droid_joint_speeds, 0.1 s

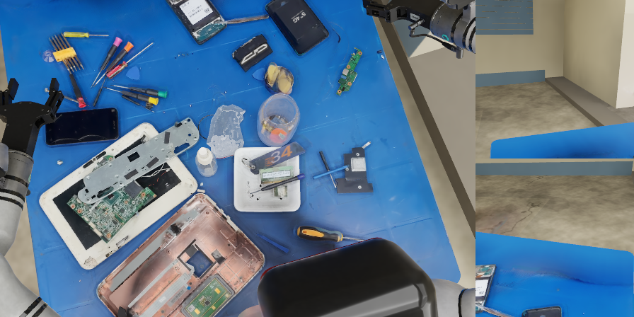R joints 24 104 -56 -91 -133 -75 153, 515 -314 199, 77 25 -59, 28 -96 -4, 64. L joints -11 -118 50 87 112 56 -121, 513 317 204, 92 -28 -27, -28 -96 1, 64. Camera 129 70 959, 22 -6 -97, -28 -96 0

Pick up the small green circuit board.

[0.12, -0.30, -0.06, 0.44, 0.32, -0.09, -0.62, 0.00, 0.00, 0.00, 0.00, 0.00, 0.00, 0.00, 0.00, 0.00]
